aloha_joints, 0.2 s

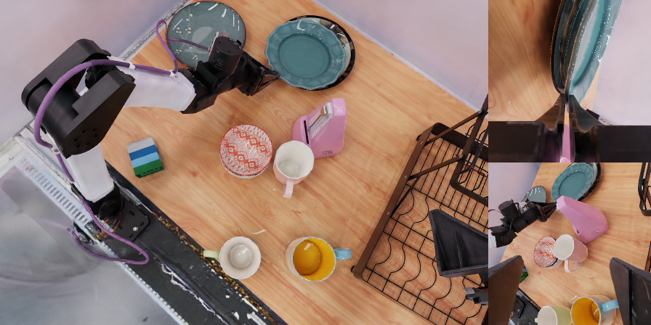R joints 1 68 78 -31 -38 24, 323 -187 358, 73 62 -30, 38 -72 -58, 86. L joints -6 109 51 27 2 -89, 487 213 63, 84 -12 -52, 52 -7 85, 4. Camera 132 2 763, 19 17 -97, 65 -76 0
[-0.104, 1.909, 0.892, 0.476, 0.036, -1.555, 0.04, 0.012, 1.186, 1.356, -0.540, -0.670, 0.422, 1.00]

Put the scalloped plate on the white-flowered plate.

[-0.099, 1.840, 0.808, 0.526, 0.047, -1.545, 0.00, 0.012, 1.186, 1.356, -0.540, -0.670, 0.422, 1.00]
